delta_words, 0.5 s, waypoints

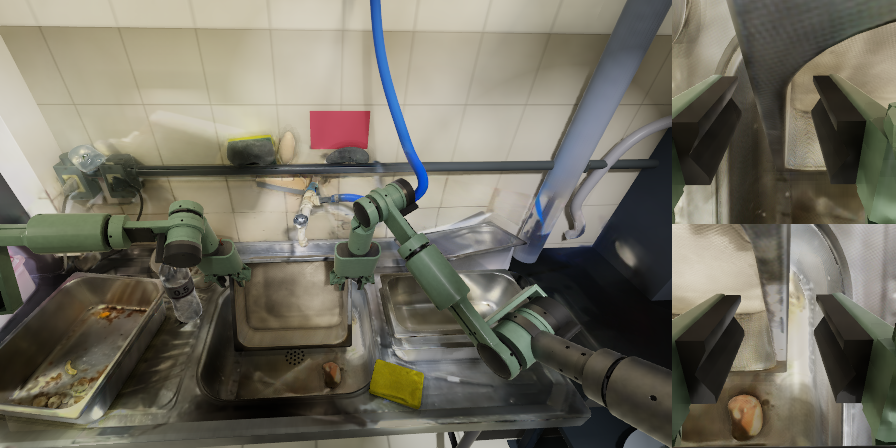R 51 633 585, -3 94 35, 100 1 6, 36. L -262 630 588, -2 93 37, 100 -1 6, 36. Base. Camera 836, 1 59 80, 100 -2 0

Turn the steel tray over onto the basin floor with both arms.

R left 3 down 3 away 17 ccw 1 close 36 L right 1 away 1 tipnear 1 close 36 B500500500
